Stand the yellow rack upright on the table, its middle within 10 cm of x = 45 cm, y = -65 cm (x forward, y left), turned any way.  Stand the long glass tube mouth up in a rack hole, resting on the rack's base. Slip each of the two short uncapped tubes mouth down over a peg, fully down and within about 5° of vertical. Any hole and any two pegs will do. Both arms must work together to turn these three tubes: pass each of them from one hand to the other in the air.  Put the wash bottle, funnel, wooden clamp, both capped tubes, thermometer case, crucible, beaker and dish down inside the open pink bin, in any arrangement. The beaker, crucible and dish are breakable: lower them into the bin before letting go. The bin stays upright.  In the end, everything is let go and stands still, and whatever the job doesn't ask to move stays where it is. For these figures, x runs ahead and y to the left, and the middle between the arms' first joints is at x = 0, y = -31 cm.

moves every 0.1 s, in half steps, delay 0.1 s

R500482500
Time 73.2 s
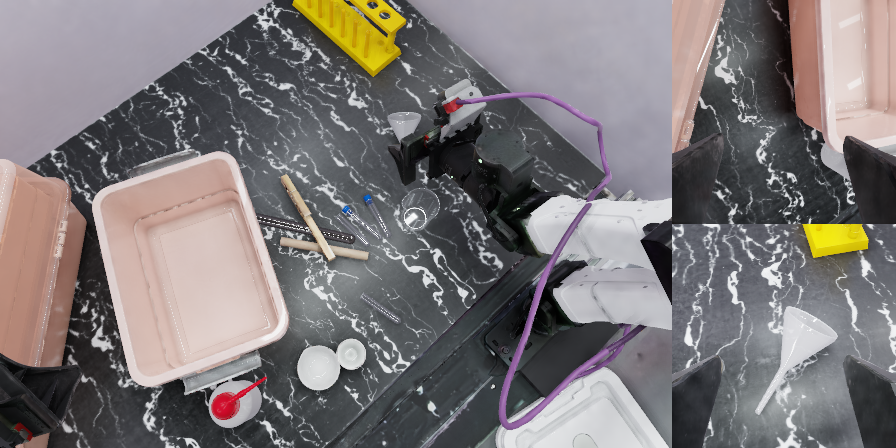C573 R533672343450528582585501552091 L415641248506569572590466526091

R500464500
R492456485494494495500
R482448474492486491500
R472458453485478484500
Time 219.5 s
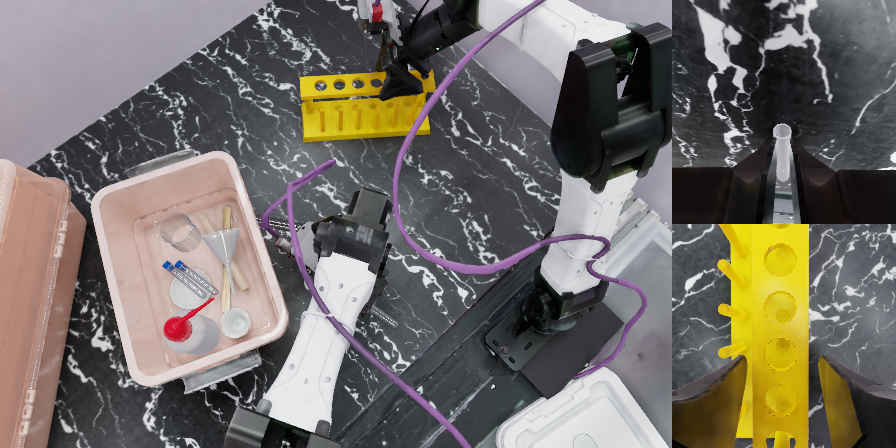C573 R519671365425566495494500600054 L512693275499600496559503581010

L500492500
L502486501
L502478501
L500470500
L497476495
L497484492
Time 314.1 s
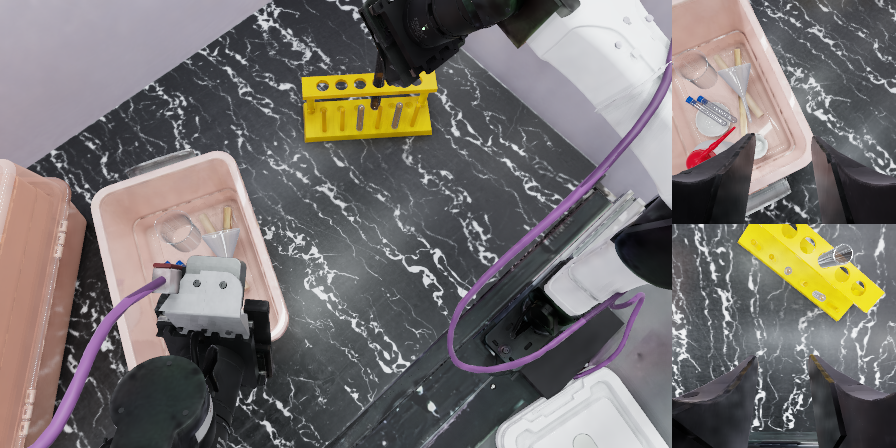C573 R521627341464583543575499566039 L475626267506552585600500494044

hold
hold
hold
hold
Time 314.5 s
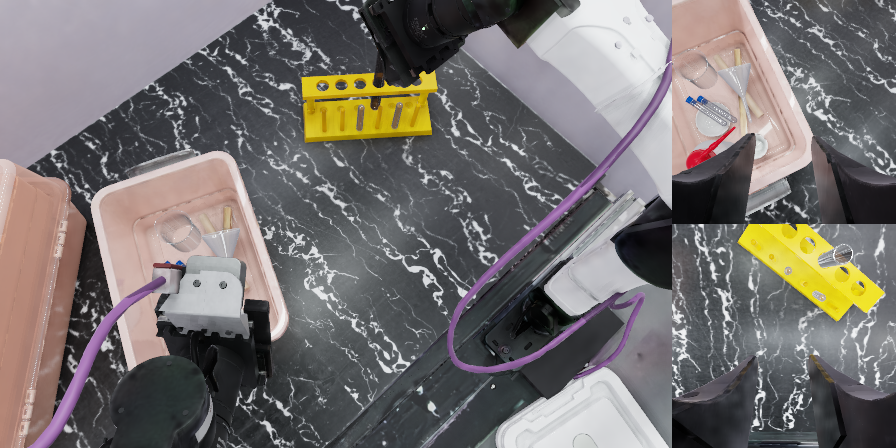C573 R521627341464583543575499566039 L475626267506552585600500494044

hold
hold
hold
hold
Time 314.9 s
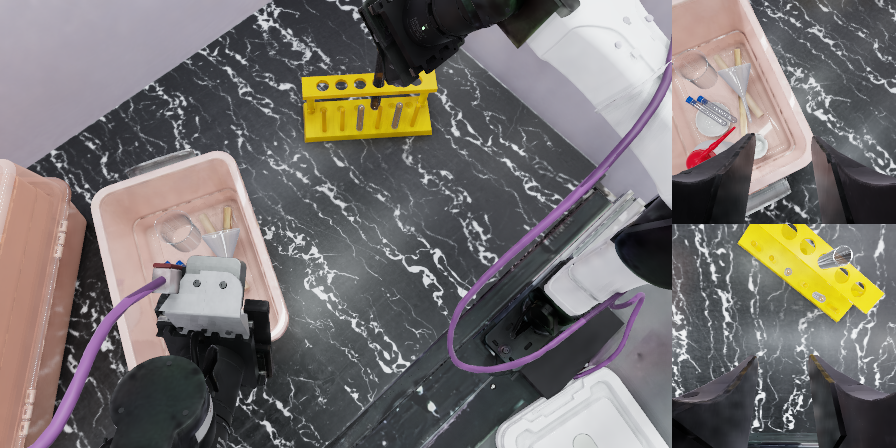C573 R520626341464583543575499566039 L475626267506552585600500494044

done
